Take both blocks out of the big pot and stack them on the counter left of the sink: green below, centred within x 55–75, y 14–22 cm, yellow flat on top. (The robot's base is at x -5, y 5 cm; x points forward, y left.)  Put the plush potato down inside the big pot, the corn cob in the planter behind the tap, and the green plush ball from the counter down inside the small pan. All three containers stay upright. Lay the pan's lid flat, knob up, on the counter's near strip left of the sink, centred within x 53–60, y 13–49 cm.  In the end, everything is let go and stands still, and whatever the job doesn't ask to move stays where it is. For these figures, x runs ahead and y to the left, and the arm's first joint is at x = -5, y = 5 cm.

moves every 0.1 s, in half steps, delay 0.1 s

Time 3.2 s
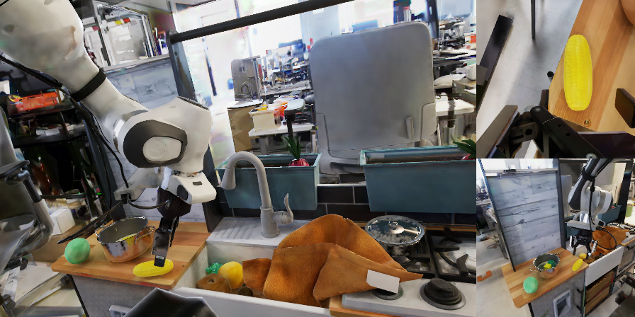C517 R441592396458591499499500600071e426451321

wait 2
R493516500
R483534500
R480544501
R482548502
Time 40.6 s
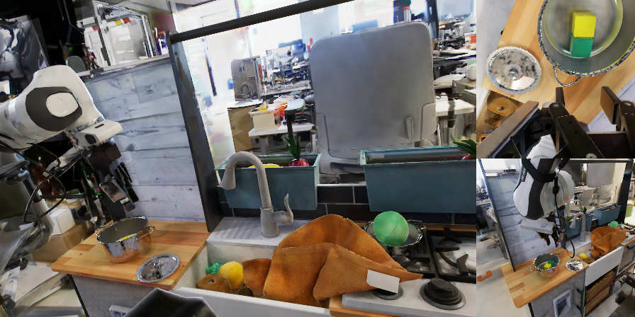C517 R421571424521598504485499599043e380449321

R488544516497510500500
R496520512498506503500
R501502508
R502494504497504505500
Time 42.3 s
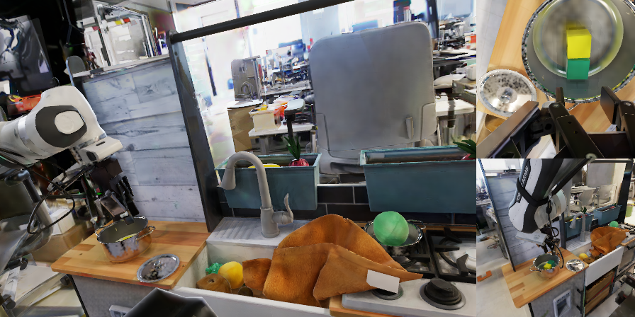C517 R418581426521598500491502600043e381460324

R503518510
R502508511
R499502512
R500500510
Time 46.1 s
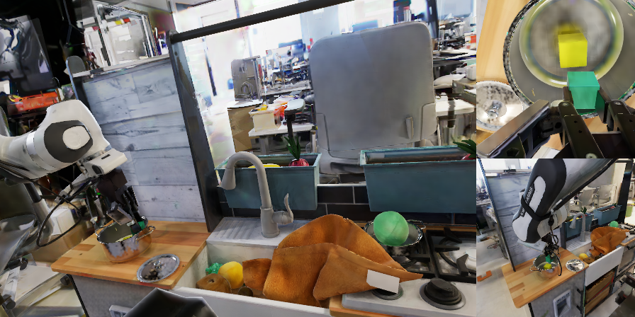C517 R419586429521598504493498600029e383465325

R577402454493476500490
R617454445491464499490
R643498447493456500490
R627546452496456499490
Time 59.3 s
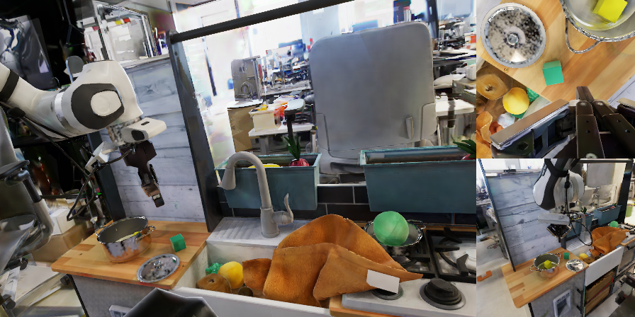C517 R439573424509599505470498595000e397449324

R505498493
R505498493
R502498494
R500498493
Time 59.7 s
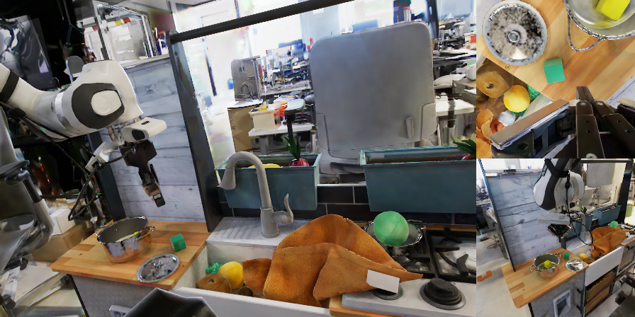C517 R439573424510599505469499595000e397449324

R499498494
R498498496
R498498496
R497498498
R473492503499510502540
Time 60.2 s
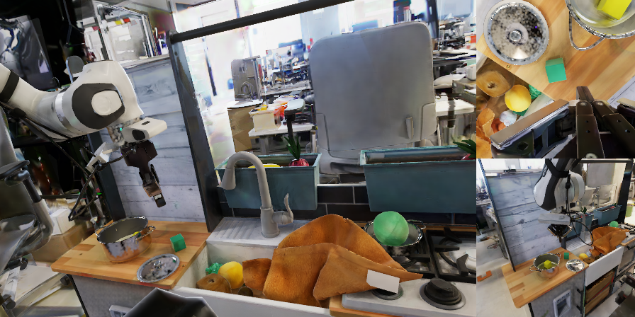C517 R440573424510599504469499595000e397449324

R449486510498520506540
R406484522497536510539
R375484534498548513529
R375498539498554516520
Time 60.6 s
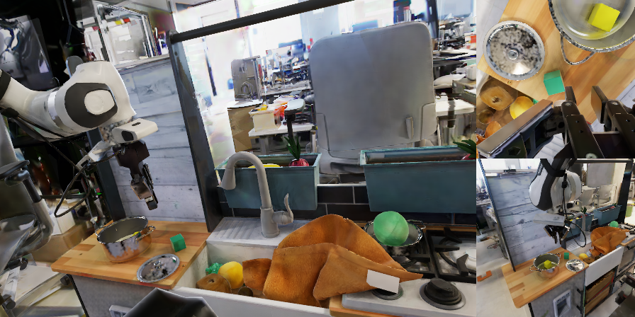C517 R432572424509600502481500598029e394449324

R386518540498554516510
R424534535499544512500
R455544529500534510500
R480538525500522507500
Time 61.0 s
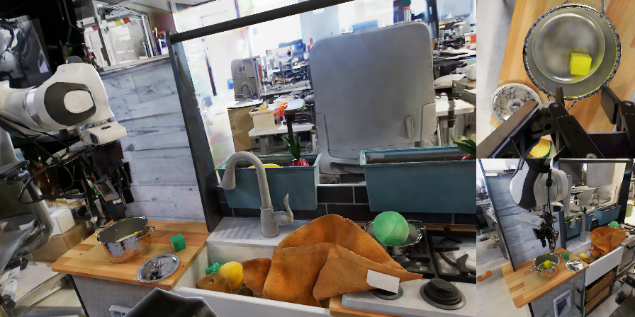C517 R415572427503600499506500600044e390451324

R491526520501512506500
R495514521501506506500
R496506519501502506500
R495504518501502506500
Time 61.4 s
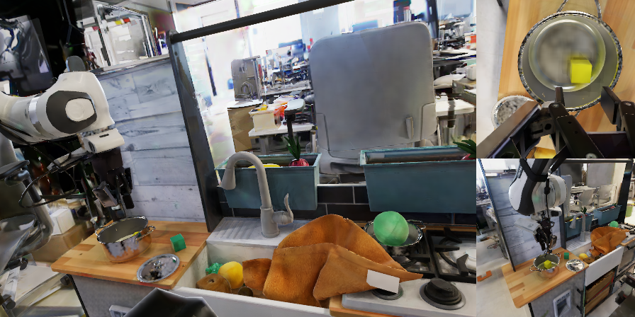C517 R414576428503600499513501599044e389455325

R493504517501502506500
R495506514
R497506510
R498504506
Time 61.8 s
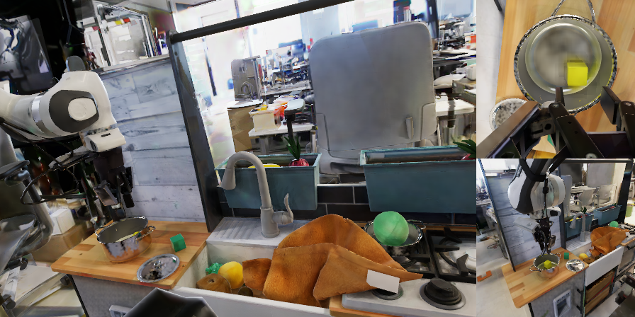C517 R414576430501600499514501599044e390457325

R498502503
hold
hold
hold
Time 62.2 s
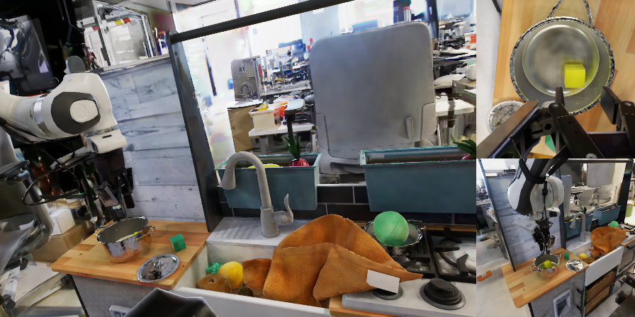C517 R413576431500600499514501599044e391458326

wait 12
R502516497
R504532498
R504546501
R505556503
R503546510
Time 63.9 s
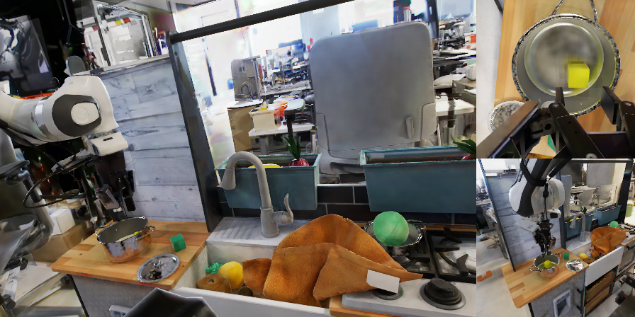C517 R414579429501600498514502599044e391459326

R500532517
R499520522506498502500
R498512523506498502500
R498512523506498502500
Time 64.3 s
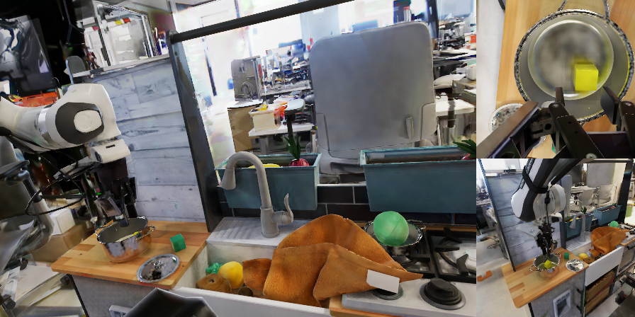C517 R414583428501600497514503599044e391462326

R501512520506498502500
R501512513
R500508507
R499520502
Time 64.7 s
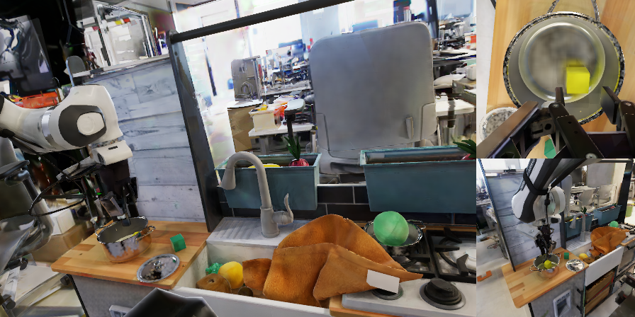C517 R414584430500600499514501599044e392463327

R497532500
R498546499
R500554500
R502548501
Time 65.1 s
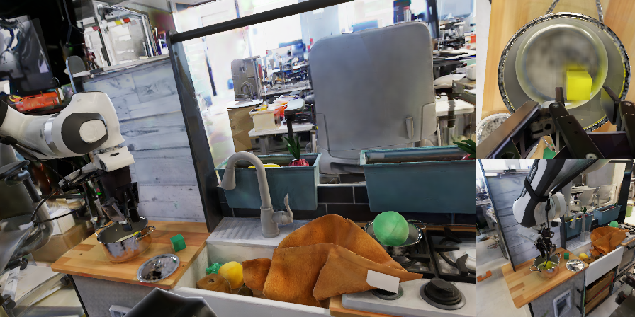C517 R414589430499600499513501599044e393467327

R503538502
R502526504
R499518504
R499508504
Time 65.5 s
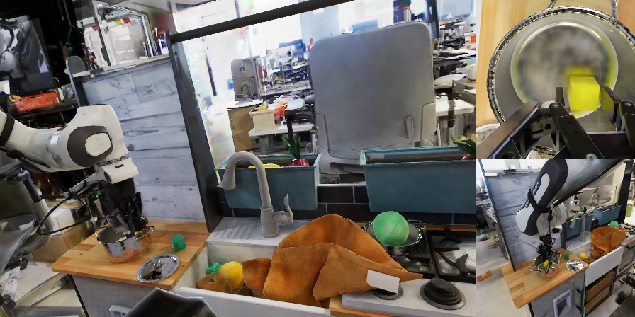C517 R414595430500600499513501599044e394472327

R499504502
hold
hold
hold
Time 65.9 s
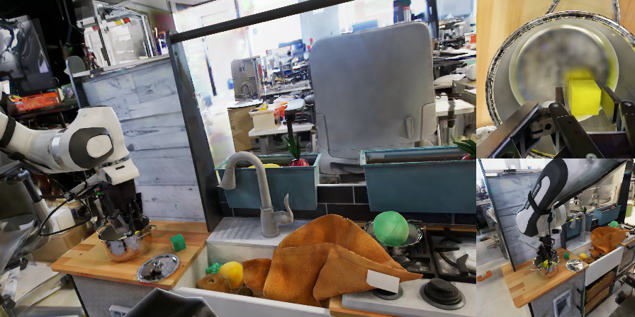C517 R414596431499600500512500599044e394474327

hold
R500500497498504499460
R500500497498504499460
R500500497498502499461
R500500497498502499471
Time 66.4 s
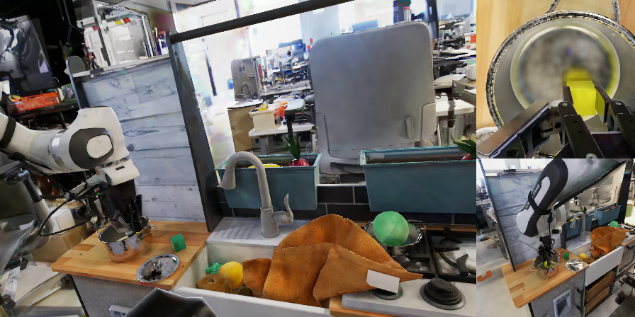C517 R414596431499600500513500599029e394474327

R500500497498500499472
R500500497498500499472
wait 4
R500480493
R501460488
R500434486
R501410481
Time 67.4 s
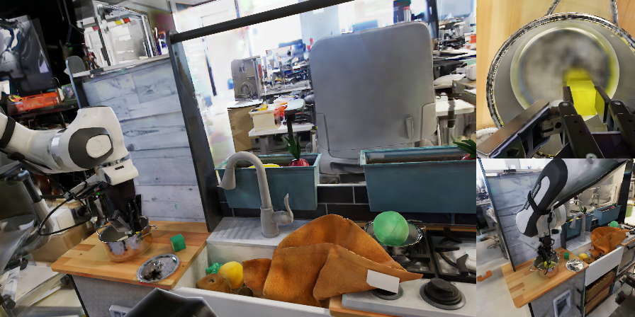C517 R414595431500600500514500599029e394473327

R503384475
R505368469
R523374457497488500490
R541388448496478502490
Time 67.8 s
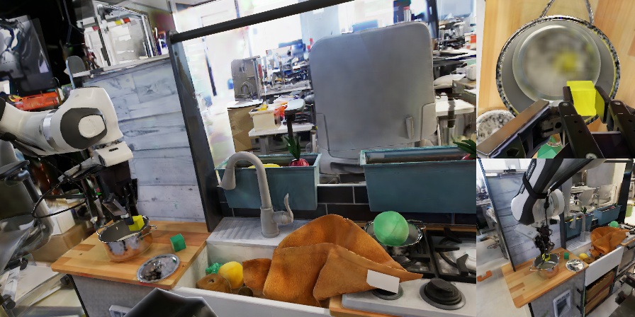C517 R415582433501600501514499599029e393464327

R572420436496458502490
R596446430495444504490
R610474431495436504490
R612492435498432503490
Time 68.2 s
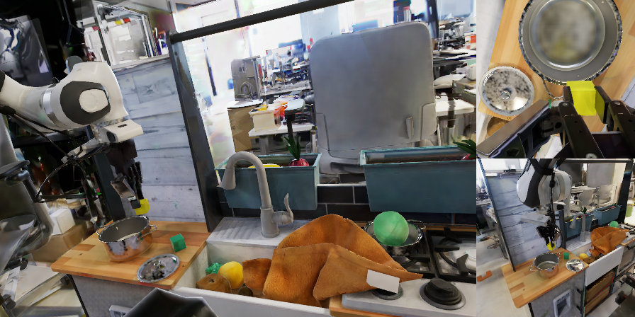C517 R426572428502600500495500600029e395453325

R591510444499436504490
R572520453502440504490
R543518464502452504490
R524514473503462502490
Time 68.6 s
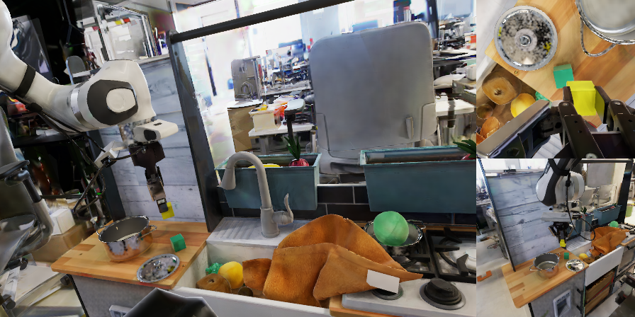C517 R442575421501600498466502594029e403452325

R509504484503474502490
R500496490503482502490
R497492493504488501490
R499490494504492501490
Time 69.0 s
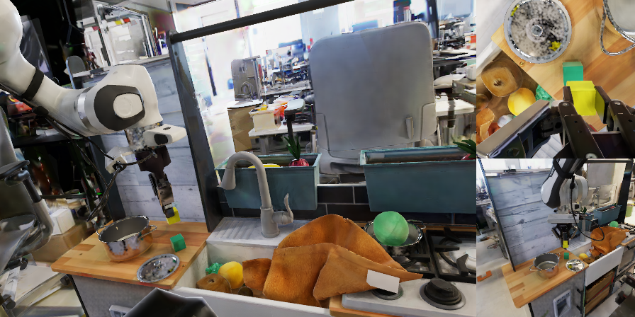C517 R444578419500600498456502590029e406452325

R500490493504492501490
R501490491504494501490
R500490490
R498488489
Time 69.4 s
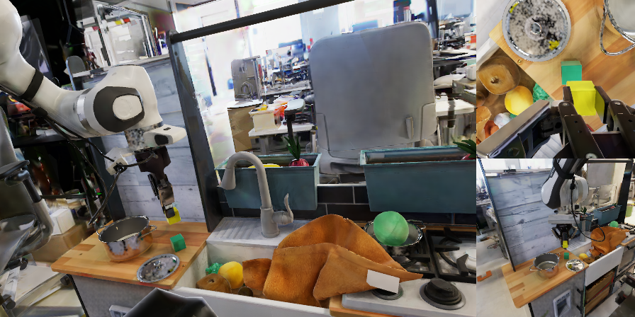C517 R444578420501600499454501589029e406451325

R499488492
R499490494
R500496497
hold
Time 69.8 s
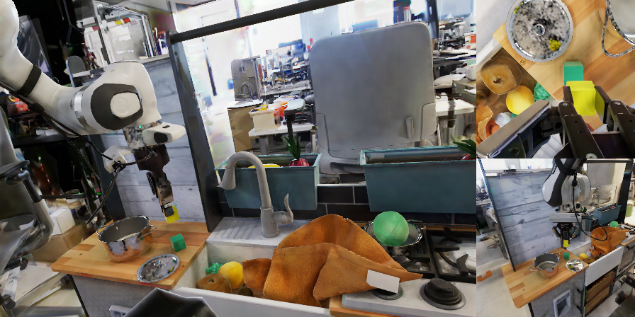C517 R444576418500600500453500589029e406449324

R500504500
R500506503
R502504504
R502502504
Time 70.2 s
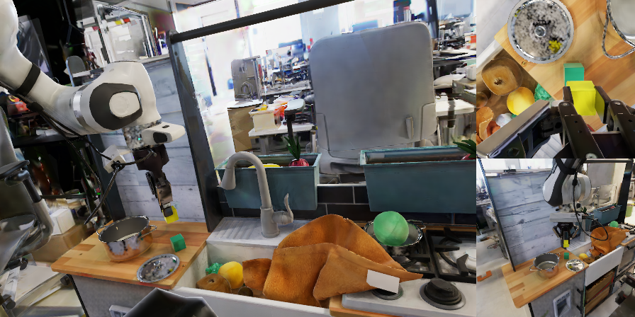C517 R443576418500600500454500589029e406449324

R502502504
R502502504
R502502504
R502502504
R502502504
R502502504
R502502504
R502502504
R502502504
R500526503
R499550502
R497570500
R495580504
R495560507
R496534509
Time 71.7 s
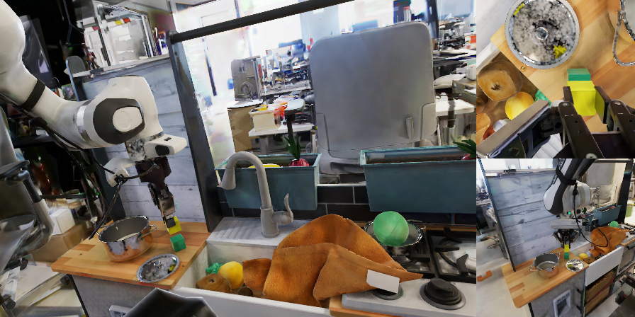C517 R443585417501600499453501588029e406453325

R496512509
R495500511
R494498508
R494500505
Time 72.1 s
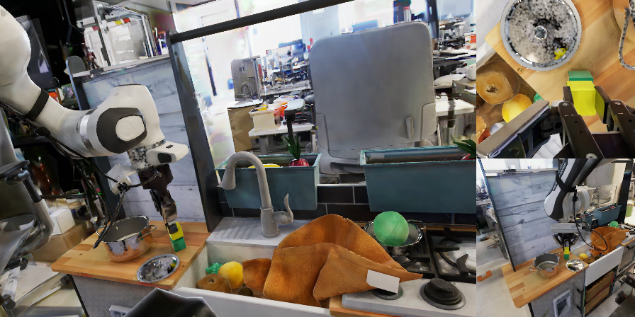C517 R444588418502600499452501588029e406456326

R493506503
R494510501
R497514500
R497516500
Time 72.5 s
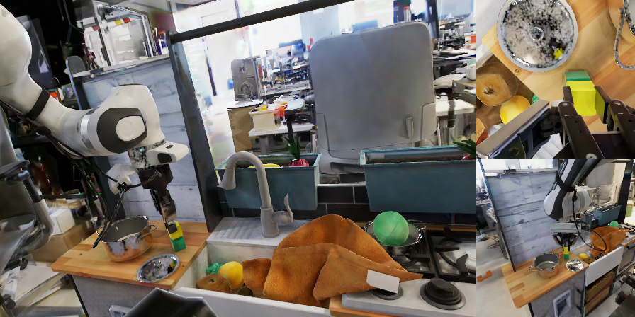C517 R443588418500600500453500588029e407457326

R499514502
R499510502
R499506502500500500532
R498504503500500500532
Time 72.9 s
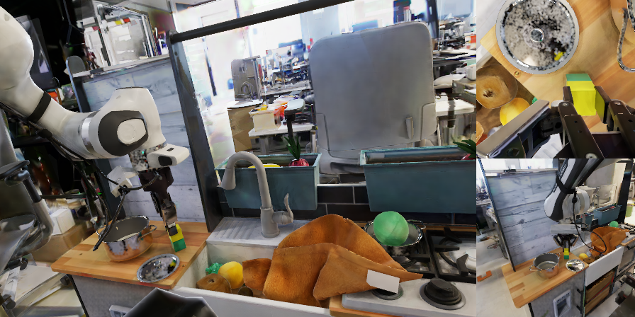C517 R443589418500600500453501588029e407458326

R499502502500500500532
R499504502500500500522
R500504500500500500512
hold
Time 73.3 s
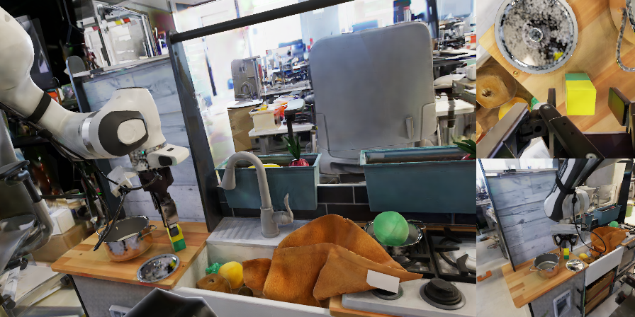C517 R443589418500600500453500588059e407458326

hold
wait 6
R499476494
R498452489
R500426476502494501500
